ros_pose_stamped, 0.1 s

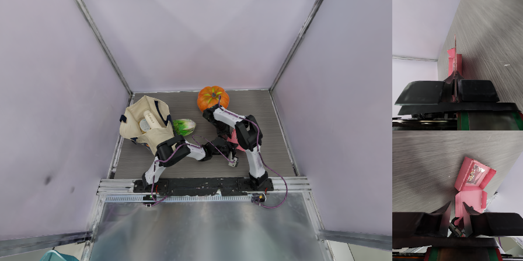R 292 -172 56, 4 -53 -85, -4 -85 53, 30. L 223 -218 63, 13 -95 -30, -47 21 -86, 1. Camera -170 16 951, 50 2 -87, -1 -100 -3
right_pose: {position: {x: 0.2923, y: -0.1722, z: 0.0563}, orientation: {x: 0.961, y: -0.013, z: 0.023, w: 0.275}}
right_gripper: {position: 0.0299}
left_pose: {position: {x: 0.2230, y: -0.2185, z: 0.0630}, orientation: {x: 0.232, y: -0.772, z: 0.584, w: 0.093}}
left_gripper: {position: 0.0013}

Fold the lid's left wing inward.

right_pose: {position: {x: 0.2868, y: -0.1775, z: 0.0524}, orientation: {x: 0.965, y: -0.019, z: 0.040, w: 0.259}}
right_gripper: {position: 0.0289}
left_pose: {position: {x: 0.2231, y: -0.2192, z: 0.0635}, orientation: {x: 0.230, y: -0.771, z: 0.587, w: 0.086}}
left_gripper: {position: 0.0000}
